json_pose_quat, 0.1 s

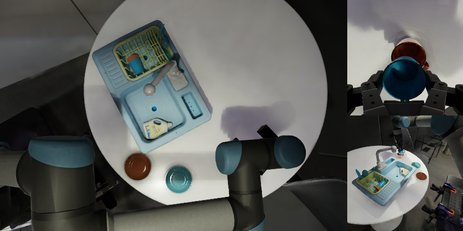R 715 -276 97, -24 0 -97, 19 -98 -5, 54. Camera 583 -101 995, 3 6 -100, 84 -54 -1
{"arm": {"position": [0.715, -0.276, 0.097], "rotation": [0.011, -0.988, -0.098, 0.120], "gripper": 0.054}}

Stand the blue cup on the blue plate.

{"arm": {"position": [0.658, -0.267, 0.105], "rotation": [0.005, -0.992, -0.098, 0.086], "gripper": 0.014}}
